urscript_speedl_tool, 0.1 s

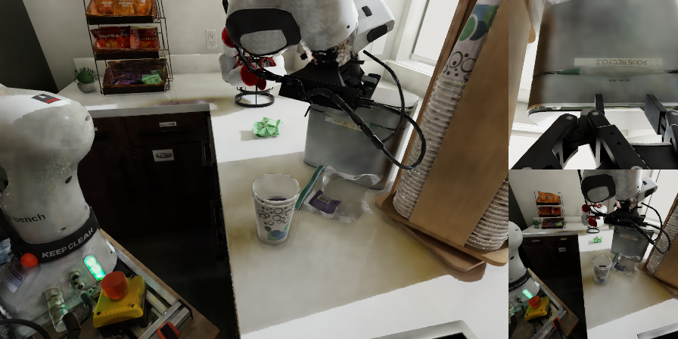R 207 189 574, 45 70 55, -77 -1 64, 46. Camera 419, 0 55 84, 100 0 0

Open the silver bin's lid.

speedl(in_tool([-0.005, 0.005, 0.062, -0.02, 0.00, 0.02]), a=5)
rq_move(239)
